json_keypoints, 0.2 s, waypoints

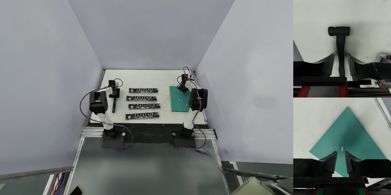R 435 -363 61, 37 -33 -87, -73 -68 -5, 26. L 387 356 21, 41 16 -90, 2 -99 -16, 47. Camera -175 7 967, 50 1 -86, 0 -100 -1
{"right": {"points": [391.4, -323.3, 165.1, 452.1, -347.1, 61.7, 418.5, -378.5, 59.5]}, "left": {"points": [338.4, 337.7, 129.2, 387.8, 323.7, 15.7, 386.3, 389.3, 26.5]}}

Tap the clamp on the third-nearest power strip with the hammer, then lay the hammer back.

{"right": {"points": [391.5, -323.3, 165.1, 452.4, -346.9, 61.8, 418.2, -378.8, 59.5]}, "left": {"points": [346.1, 337.8, 112.6, 390.6, 329.0, -1.8, 390.2, 383.2, 7.1]}}
